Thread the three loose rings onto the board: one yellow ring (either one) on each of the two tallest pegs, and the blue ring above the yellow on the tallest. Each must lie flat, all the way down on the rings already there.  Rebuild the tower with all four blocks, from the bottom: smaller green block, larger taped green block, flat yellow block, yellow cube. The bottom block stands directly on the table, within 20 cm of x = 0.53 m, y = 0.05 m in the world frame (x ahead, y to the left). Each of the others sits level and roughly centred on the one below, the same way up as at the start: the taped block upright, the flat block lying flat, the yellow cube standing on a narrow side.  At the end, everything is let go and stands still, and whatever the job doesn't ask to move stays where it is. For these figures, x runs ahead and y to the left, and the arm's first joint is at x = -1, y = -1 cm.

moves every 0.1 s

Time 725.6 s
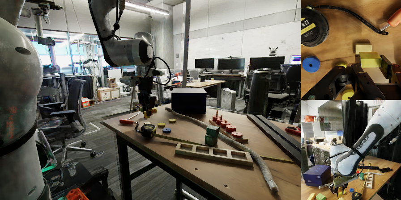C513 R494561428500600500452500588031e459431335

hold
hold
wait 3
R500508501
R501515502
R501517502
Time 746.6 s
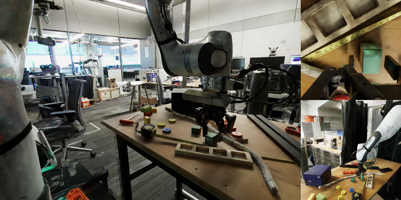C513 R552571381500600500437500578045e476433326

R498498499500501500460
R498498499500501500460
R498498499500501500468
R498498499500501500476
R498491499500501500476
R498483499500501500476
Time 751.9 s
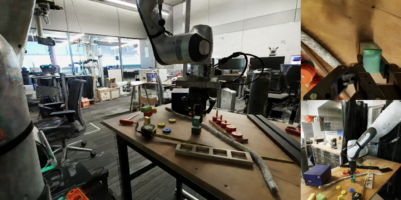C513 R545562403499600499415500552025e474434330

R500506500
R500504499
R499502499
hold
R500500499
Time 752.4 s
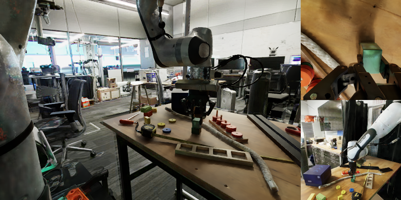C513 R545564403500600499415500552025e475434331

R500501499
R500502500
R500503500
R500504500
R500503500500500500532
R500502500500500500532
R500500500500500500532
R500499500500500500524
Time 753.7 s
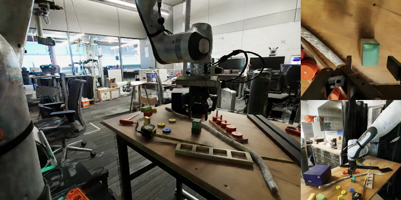C513 R546559403501600500415501552057e473433329

R472464511499487502500
R453475521499476502491
R440485526499467502491
R433492526499460502494
R432495524499457502500
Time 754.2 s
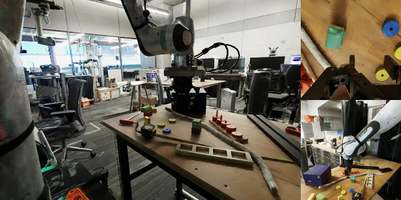C513 R529552414501600501403501524048e466430328

R435495522499455501500
R437494521499455500500
R438496522499456500500
R437498524500457500500
R445506521500465500500
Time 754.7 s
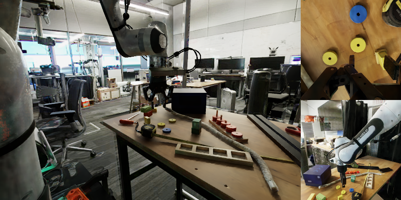C513 R505553425500600500404500472048e461429330

R453513518500472500500
R471518510500482500500
R484521506500489501500
R495516503500493501500
R500510502500495502500
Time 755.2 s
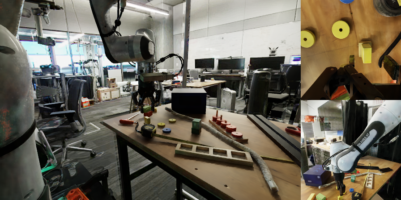C513 R495559428501600499410501457048e460430333

R501504502501496501500
R501501503501496501500
R501499502501497501500
R501500502500497501500
hold
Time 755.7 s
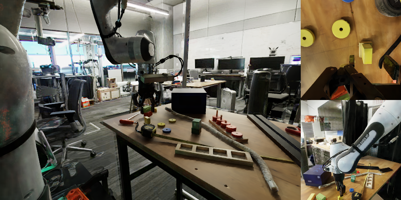C513 R495559428501600499411501455048e461430333

hold
hold
R499500502
R499500502
R499499502
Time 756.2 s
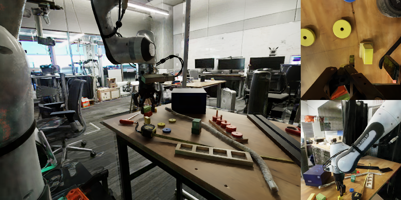C513 R495559428501600500411501454048e461430333

hold
hold
hold
hold
hold
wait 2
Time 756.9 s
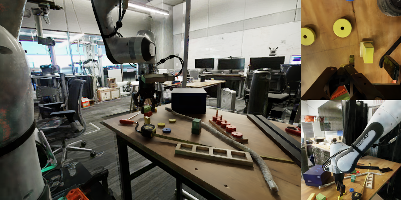C513 R495559428500600500411500454048e462431334

hold
hold
R500514501
R501529503
R502539503
R503545504
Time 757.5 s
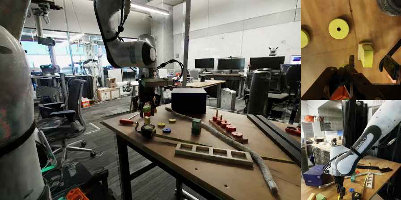C513 R494565428498600499411498454048e464432336

R505537503
R506526503501500497500
R506513503502500497500
R506505504502501496500
R505501503502501496500
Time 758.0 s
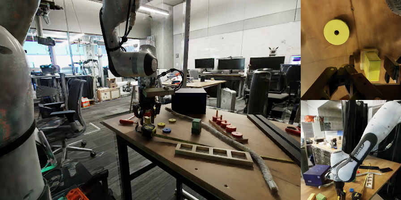C513 R494573428497600499412497453048e467436340

R505501502501501496500
R505501501501501496460
R505501500501501496460
R503501500501501497460
R501501498500501498464
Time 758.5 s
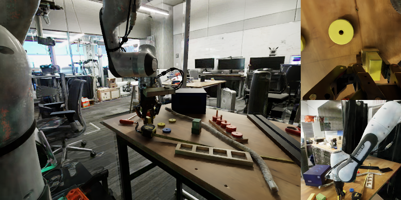C513 R495573429499600500412499453028e467436340

R499501497500500499473
R499501497500500499475
R499494496500500500475
R499487496500500500475
R499477496
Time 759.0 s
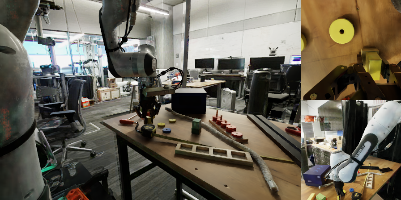C513 R495573429500600500411500453026e466435340

R498469496
R503457492499507501490
R506448488499513501490
R518448481499521502490
R530452475499526502490
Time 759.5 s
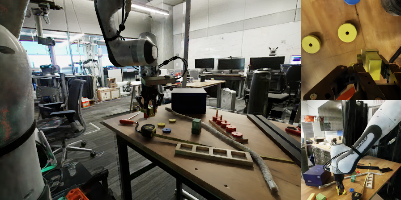C513 R500560428502600501406502466026e463431334

R539463470499530502490
R543473468499533503490
R543482468500534503490
R541487469500535504490
R541491470500535504490
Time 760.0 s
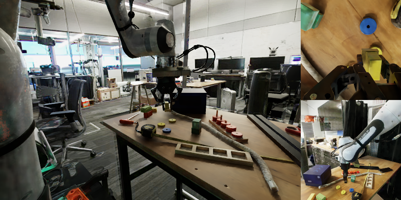C513 R518553417503600500400503507026e462429328

R541492471500534504490
R542492472500533504490
R544492473500532504490
R543494476500526504490
R542495478500521504490
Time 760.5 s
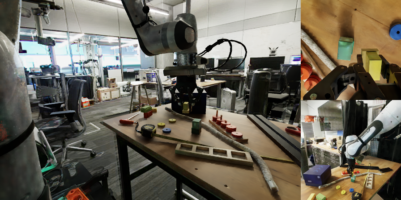C513 R535551406504600500409503542026e465429326

R533498485500513504490
R524499491500508505490
R512500498500504505490
R504500502500502505490
R499499504501501504490
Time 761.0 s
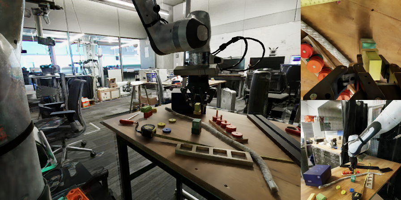C513 R545551401504600499415503552026e468430326

R498498504501500504490
R497498504501500504490
R498498503500500504490
R499499503
R500500502
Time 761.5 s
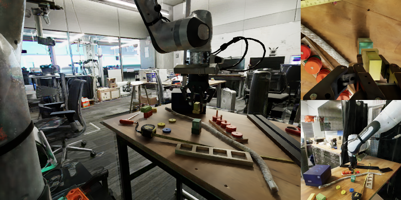C513 R544551401501600499416501554026e469430326

hold
hold
hold
hold
hold
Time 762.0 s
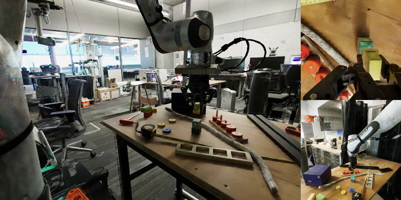C513 R545551402499600500415500553026e470431327

hold
R502508501
R504516503
R504519503500499499490
R505518504
R505513504
R505507503
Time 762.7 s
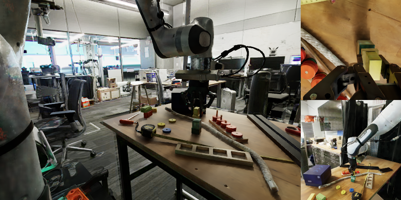C513 R544556402498600499415499552026e472432328

R505503503
R504501502
R504501502
R503502501
R501503499
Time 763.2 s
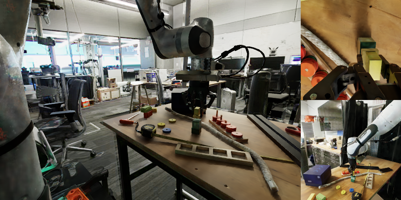C513 R545556403499600500415499552026e472432328

R500503498
R499503497
R499502497
R498502497
R498502498
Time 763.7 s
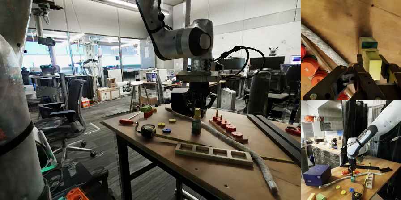C513 R546557403500600500414500552026e473433329

R498503498
R498504498
R498504497
R498504497
R498503497500501500531
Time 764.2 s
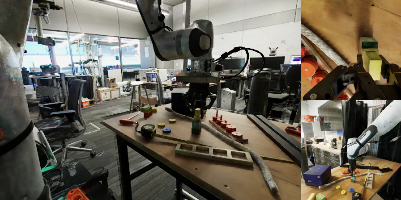C513 R546558403500600500414500551026e473433329

R498503497500501500531
R498502497500501500531
R498501497500501500523
R498487498500501500514
R498474498500501500505
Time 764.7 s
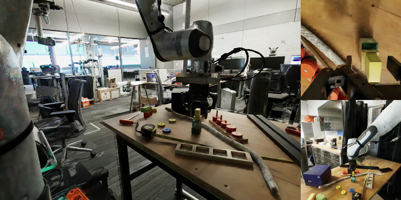C513 R546558403500600500414500551057e472433329

R498459498
R498446497
R484451504499500501500
R470461512499499502500
R451479523499498502507
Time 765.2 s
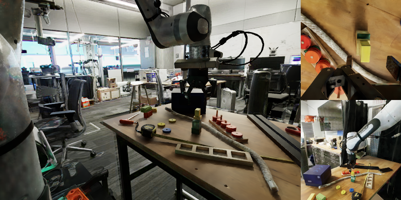C513 R544545406502600501413501550057e468430326

R438492532499498502507
R431504534499498502500
R429511533499498502500
R437522528499498501500
R444532526500498500500
